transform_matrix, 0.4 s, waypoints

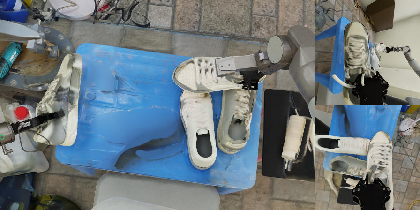R 499 -210 156, -4 24 -97, 97 22 2, 12. L 332 308 156, 50 -76 -42, 5 -45 89, 19. Camera 109 -7 1269, 25 3 -97, 12 -99 0
right matrix: -0.221 0.975 -0.038 0.499 0.945 0.223 0.237 -0.210 0.240 0.016 -0.971 0.156; gripper: 0.012
left matrix: 0.862 0.049 0.504 0.332 0.469 -0.455 -0.757 0.308 0.192 0.889 -0.415 0.156; gripper: 0.019

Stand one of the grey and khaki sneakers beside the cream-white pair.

right matrix: -0.220 0.975 -0.036 0.501 0.945 0.222 0.240 -0.209 0.242 0.019 -0.970 0.221; gripper: 0.000
left matrix: 0.862 0.050 0.504 0.332 0.469 -0.454 -0.757 0.308 0.191 0.889 -0.415 0.156; gripper: 0.000
